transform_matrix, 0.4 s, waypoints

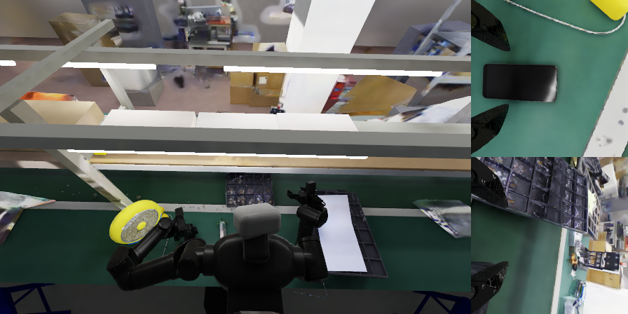R 483 -332 226, 78 22 -59, 27 -96 -1, 92. L 207 380 25, 0 0 -100, 35 -94 0, 92. Camera -111 77 1307, 62 -1 -78, 1 -100 2
right matrix: 0.567 0.266 0.779 0.483 0.151 -0.964 0.220 -0.332 0.810 -0.007 -0.587 0.226; gripper: 0.092
left matrix: 0.936 0.351 -0.002 0.207 0.351 -0.936 0.002 0.380 -0.001 -0.002 -1.000 0.025; gripper: 0.092

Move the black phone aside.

left matrix: 0.941 0.339 -0.001 0.215 0.339 -0.941 -0.002 0.376 -0.002 0.001 -1.000 0.015
